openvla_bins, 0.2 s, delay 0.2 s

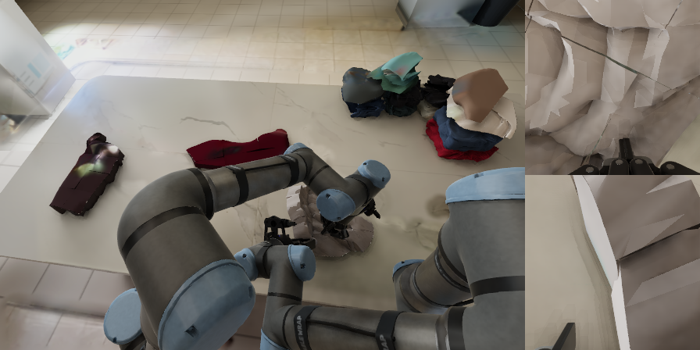R 131 218 840, 56 -1 83, 82 -6 -56, 87. L 212 191 823, -20 64 74, 41 74 -53, 0. Camera 875, -4 -54 -84

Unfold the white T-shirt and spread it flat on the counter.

128 128 128 128 128 128 255 128 129 129 128 128 128 0
